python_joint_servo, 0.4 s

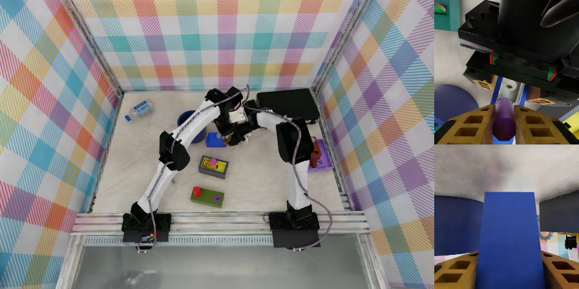R joints 19 125 87 -38 -57 107, 375 -26 81, -14 83 -53, -99 -17 0, 40. L joints -42 141 148 -87 -1 24, 378 -27 142, 13 -10 -99, -91 -41 -8, 15. Camera -172 1 967, 50 1 -87, -1 -100 -1
right.servo_j([0.334, 2.185, 1.525, -0.660, -0.996, 1.870])
right.gripper.move(0.040)
left.servo_j([-0.734, 2.466, 2.583, -1.518, -0.022, 0.418])
left.gripper.move(0.015)

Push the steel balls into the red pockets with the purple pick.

right.servo_j([0.333, 2.186, 1.531, -0.671, -1.001, 1.857])
right.gripper.move(0.000)
left.servo_j([-0.726, 2.419, 2.513, -1.483, -0.007, 0.428])
left.gripper.move(0.000)
